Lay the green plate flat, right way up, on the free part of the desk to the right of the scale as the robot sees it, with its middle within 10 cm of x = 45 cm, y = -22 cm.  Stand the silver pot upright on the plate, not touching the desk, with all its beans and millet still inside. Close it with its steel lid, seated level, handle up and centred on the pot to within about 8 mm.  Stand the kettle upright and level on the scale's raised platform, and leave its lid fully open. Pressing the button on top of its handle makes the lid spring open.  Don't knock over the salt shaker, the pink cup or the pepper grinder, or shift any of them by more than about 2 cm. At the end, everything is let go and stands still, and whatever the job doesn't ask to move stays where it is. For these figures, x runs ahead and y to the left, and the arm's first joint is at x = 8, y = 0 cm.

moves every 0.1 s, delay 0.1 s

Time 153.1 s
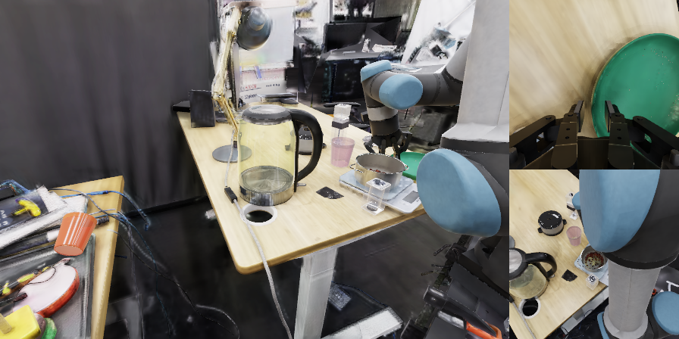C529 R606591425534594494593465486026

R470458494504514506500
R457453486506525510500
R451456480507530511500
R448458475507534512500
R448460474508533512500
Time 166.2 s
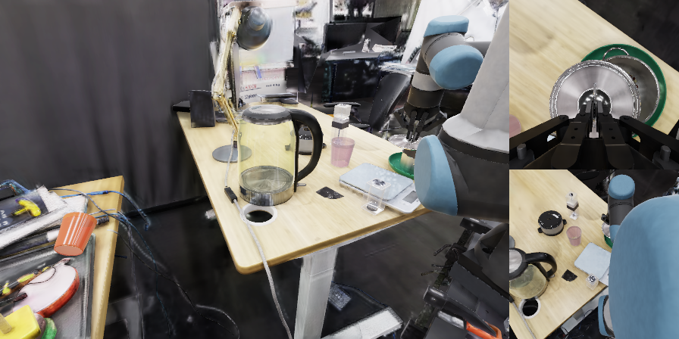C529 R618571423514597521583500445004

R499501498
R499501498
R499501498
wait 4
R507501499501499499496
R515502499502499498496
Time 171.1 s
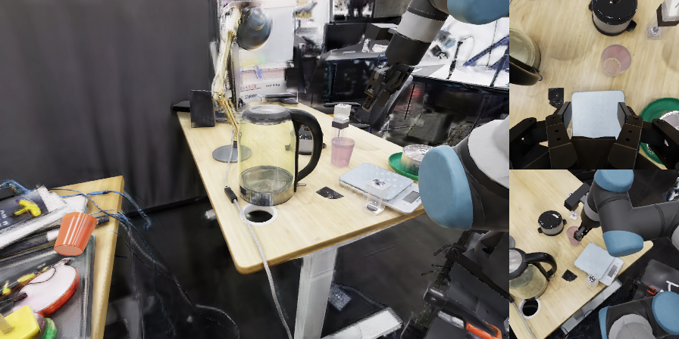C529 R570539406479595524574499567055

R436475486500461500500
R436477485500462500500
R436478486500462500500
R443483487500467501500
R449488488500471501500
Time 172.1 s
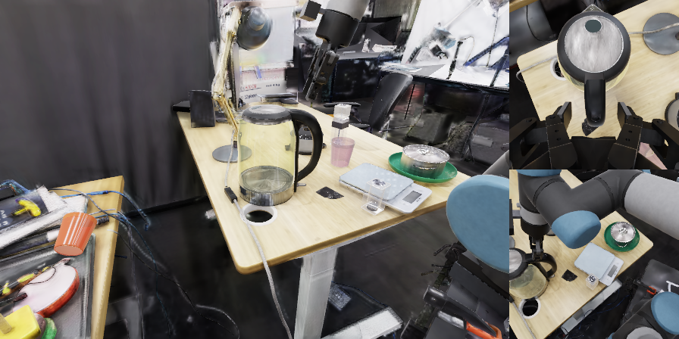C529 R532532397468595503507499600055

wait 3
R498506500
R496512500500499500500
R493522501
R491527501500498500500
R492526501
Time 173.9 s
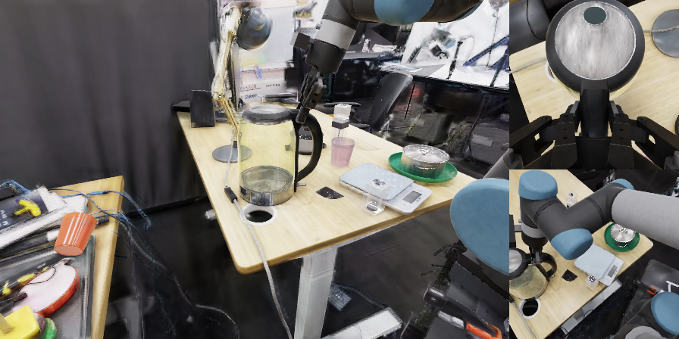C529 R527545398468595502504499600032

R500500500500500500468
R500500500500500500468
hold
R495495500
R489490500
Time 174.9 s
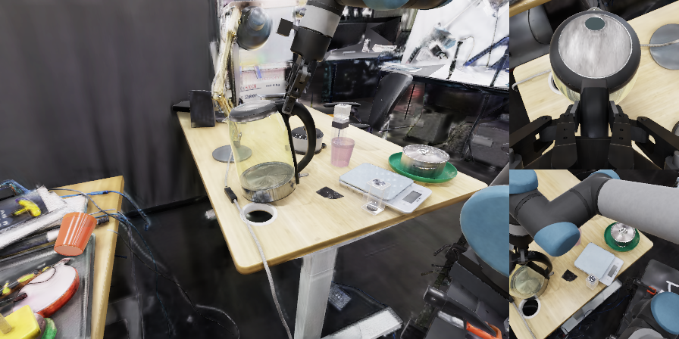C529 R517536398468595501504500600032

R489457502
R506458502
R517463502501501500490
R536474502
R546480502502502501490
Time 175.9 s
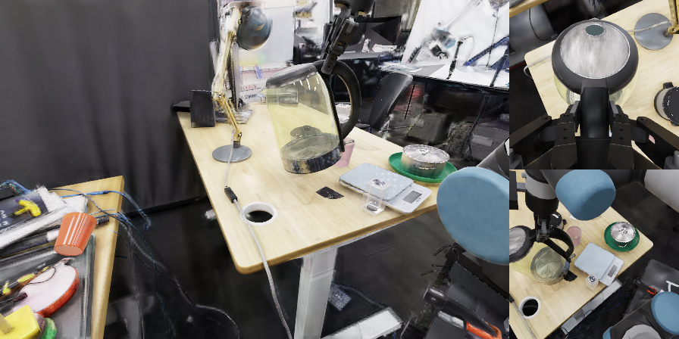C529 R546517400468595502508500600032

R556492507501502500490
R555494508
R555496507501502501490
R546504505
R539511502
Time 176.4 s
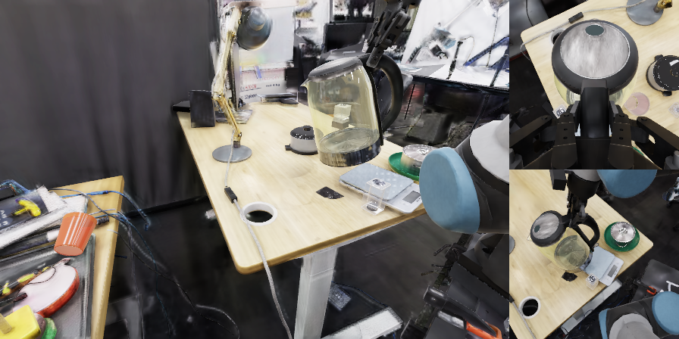C529 R571515403468595503510500599032

R524515499
R517513498
R507507499
R504502500
hold
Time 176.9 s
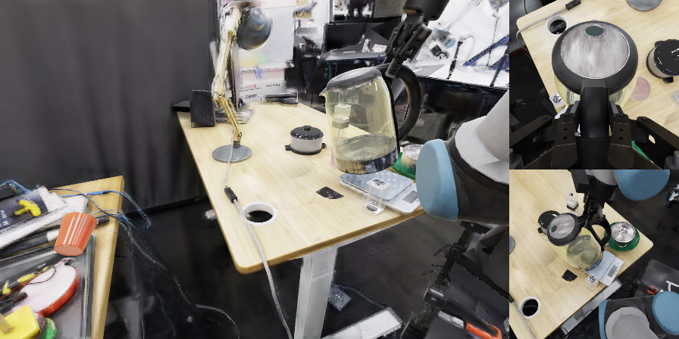C529 R578521403468595503510500599032

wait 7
R497506500
R495513501
R497520500
R501522500
R510518499
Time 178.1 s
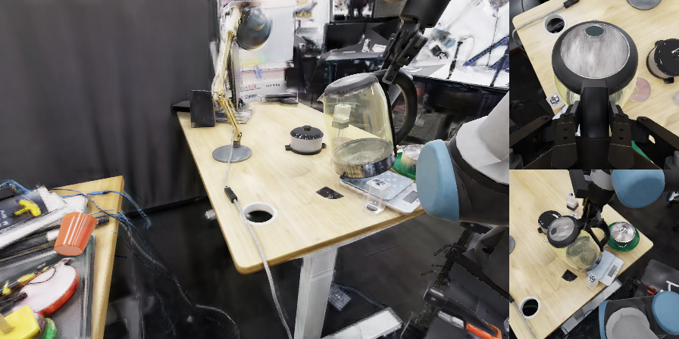C529 R577526403468595504510499599032

R518512498
R524508498
R525508497
R524508497
R524508496
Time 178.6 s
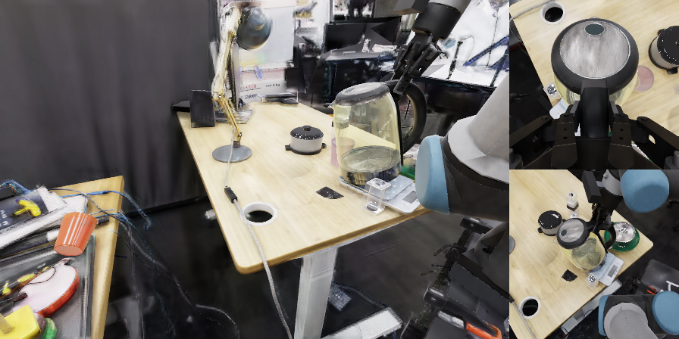C529 R587530402467594504510499599032

R524509497
R524510497
R522510497
R520510496
R518509497
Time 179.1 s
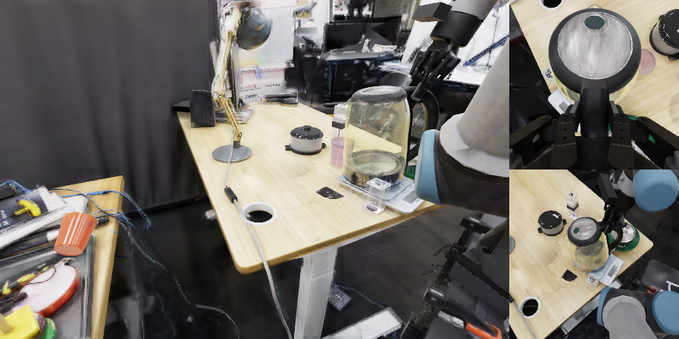C529 R597534401468594504510499599032

R517509497
R514507497
R512507497
R509506498
R507505498
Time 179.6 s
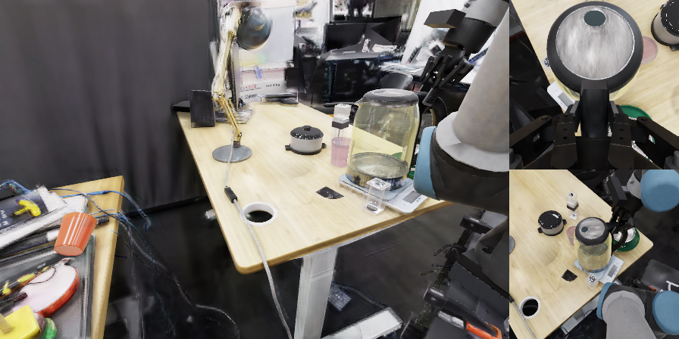C529 R603537400468594505510499599032

R504504499
R502502499
R500502499
hold
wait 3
R500501499499500500515
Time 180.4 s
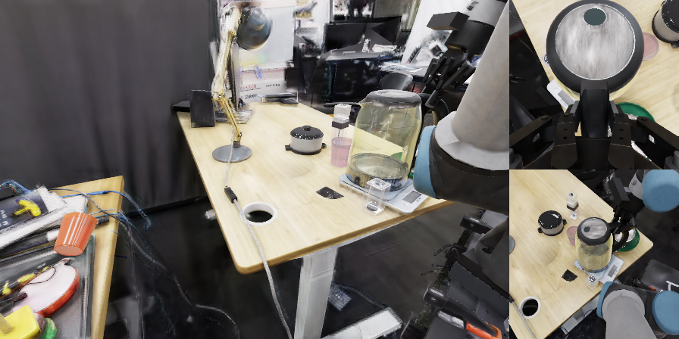C529 R604538400468595504510499599032

R500501500499500500515
R500500500500500500515
R500499500500500500509
hold
hold
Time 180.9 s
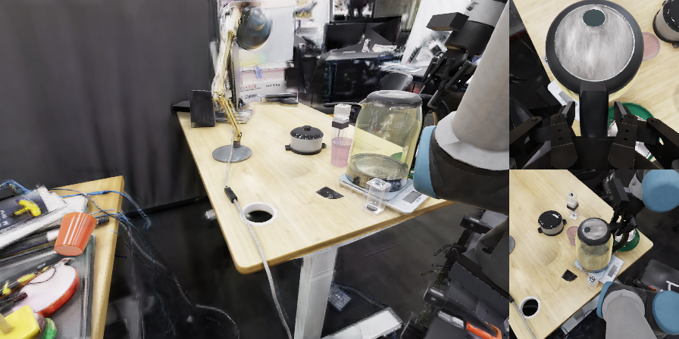C529 R604538400468595503511500599047

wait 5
R502493500
R505487500
R509477500500500500460
R512473499500500500460
R517478499501500502460
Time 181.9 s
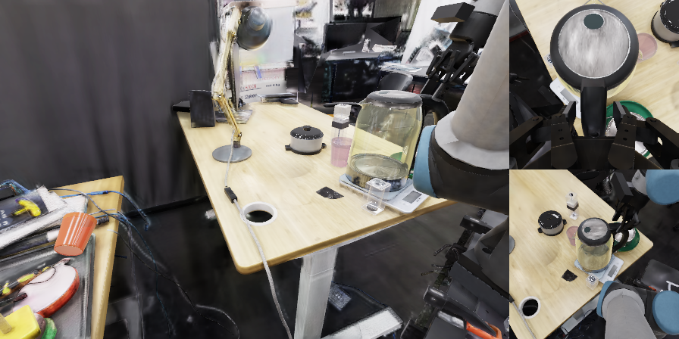C529 R607531400467594503510500599030

R521487498501500504470
R522498498501500504484
R520502499500500503495
R517506499
R514507499
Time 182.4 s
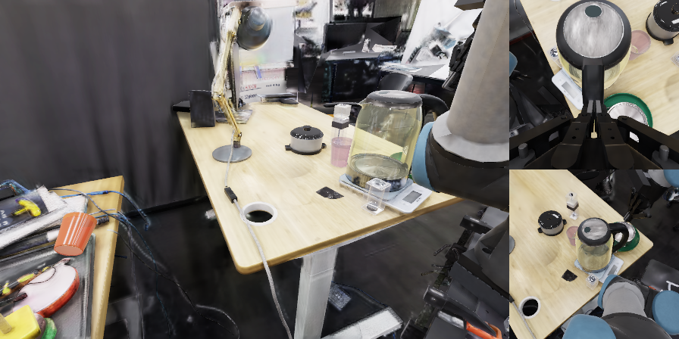C529 R615529400463593504510499599001

R508505499
R503504499
R500502499
R500502499
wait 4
R499507499
R497512498
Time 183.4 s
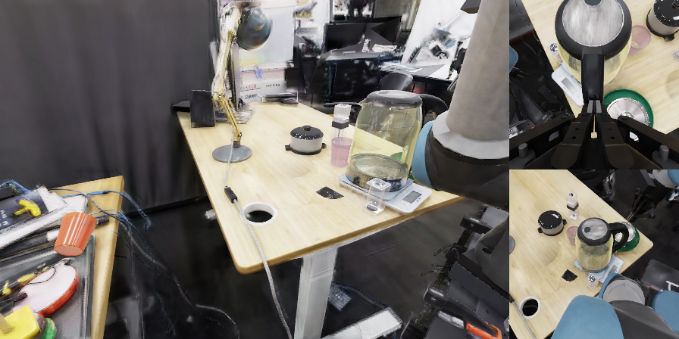C529 R618531399463593504510500599001

R496515497
R496512498
R497508499
R498505500
R498504500
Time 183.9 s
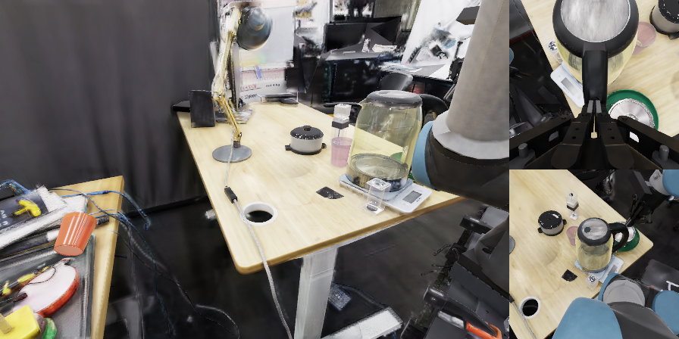C529 R616536398463593504511500599001

R498504500
R498502500
hold
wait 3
R498500500
R499501500
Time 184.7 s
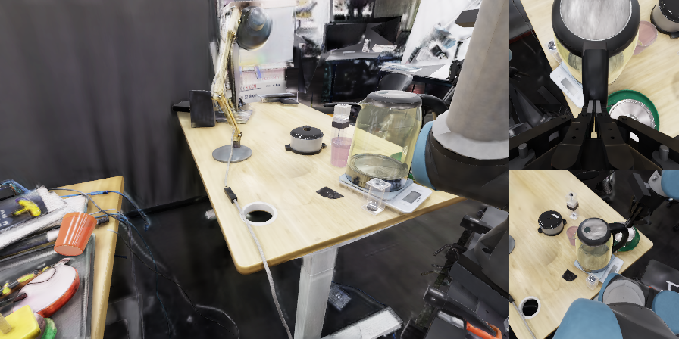C529 R616537398463593504510500599001

hold
hold
hold
hold
hold
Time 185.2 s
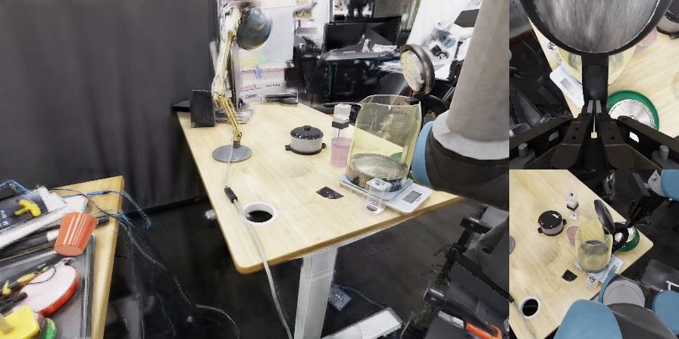C529 R616537399463593504510500599001

R502494500
R505488499
R509475499500501500540
R513467499500501500540
R515460499501500499540
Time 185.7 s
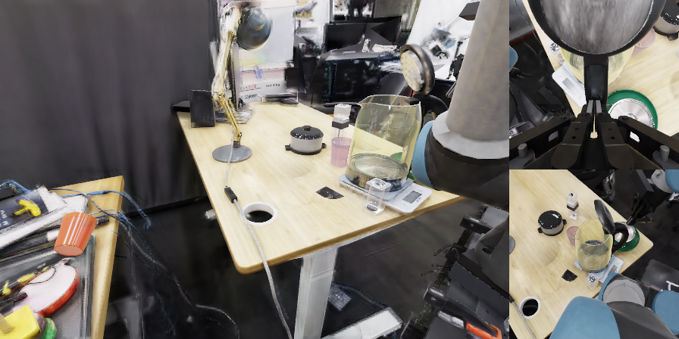C529 R618530398462593504511500599015

R515460499501500499540
R512468500500500499540
R509476500500500500540
R505488500500500500535
R503494500500500500523
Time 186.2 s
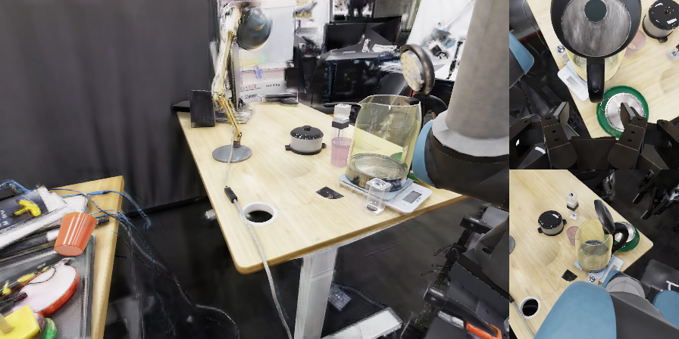C529 R622517398462593504511500599073

R502498501500500499512
R502498501
R502498501
R502498500
hold
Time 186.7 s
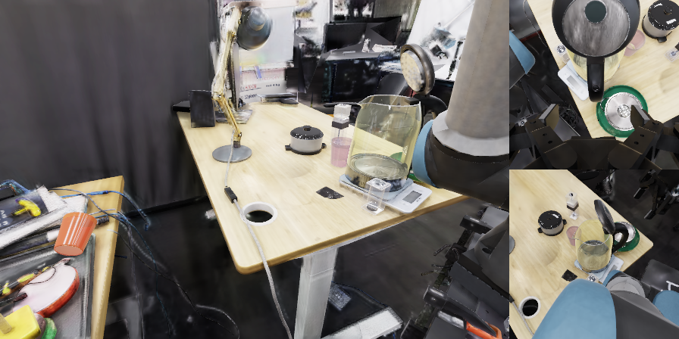C529 R623517398463593504511500599085

hold
hold
hold
hold
hold
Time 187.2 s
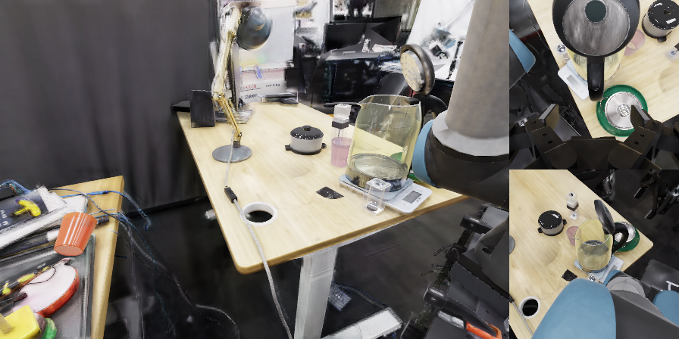C529 R623517398463593504511500599085

hold
hold
hold
hold
hold
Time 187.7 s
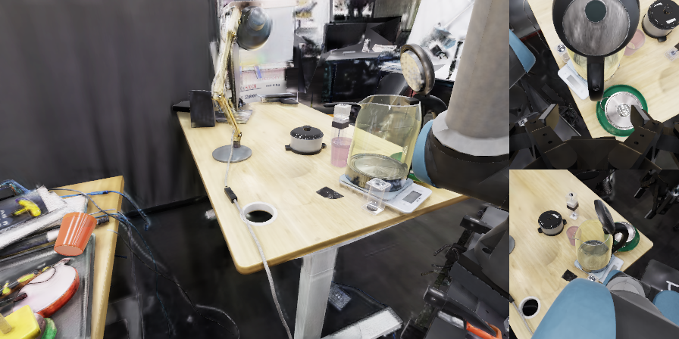C529 R623517398463593504511500599085

hold
hold
hold
hold
hold
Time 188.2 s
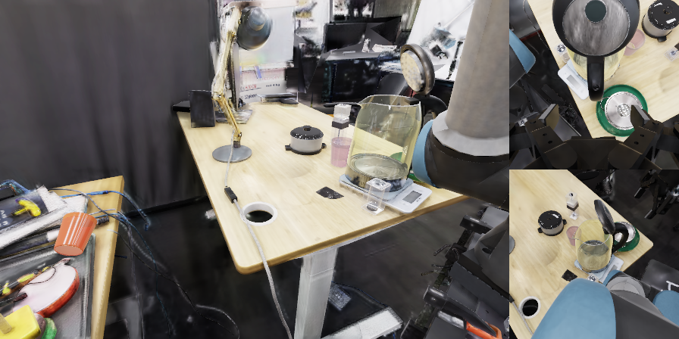C529 R623517398463593504511500599085

done
